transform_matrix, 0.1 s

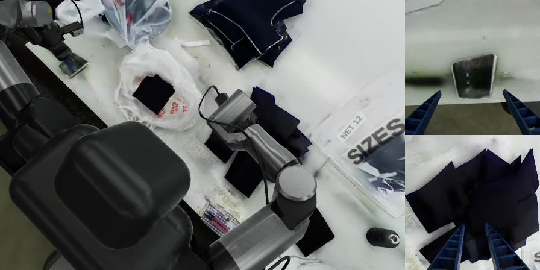R 409 -45 100, 24 -7 -97, 93 -25 25, 34. L 171 616 53, 0 0 -100, -2 -100 0, 100. Camera 110 -144 1150, 18 17 -97, 69 -72 0
right matrix: 0.261 0.935 0.242 0.409 0.965 -0.252 -0.068 -0.045 -0.003 0.251 -0.968 0.100; gripper: 0.034
left matrix: 1.000 -0.022 0.003 0.171 -0.022 -1.000 0.003 0.616 0.003 -0.003 -1.000 0.053; gripper: 0.100

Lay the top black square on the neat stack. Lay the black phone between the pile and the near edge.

right matrix: 0.258 0.934 0.248 0.410 0.966 -0.249 -0.071 -0.045 -0.005 0.258 -0.966 0.100; gripper: 0.035
left matrix: 1.000 -0.021 0.004 0.171 -0.021 -1.000 0.003 0.616 0.003 -0.003 -1.000 0.053; gripper: 0.101
